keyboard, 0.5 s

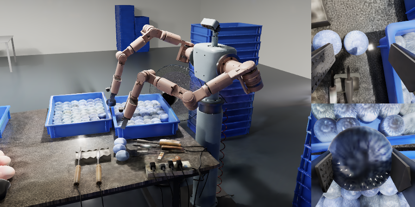R -317 692 1934, -29 96 -4, -15 0 99, 55. L -191 700 1579, -36 92 16, -2 -18 98, 73. Camera 864, 0 34 94, 100 0 0

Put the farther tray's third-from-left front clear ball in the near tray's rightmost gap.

R> d83 f8 s18 i2 e5 l1 x4
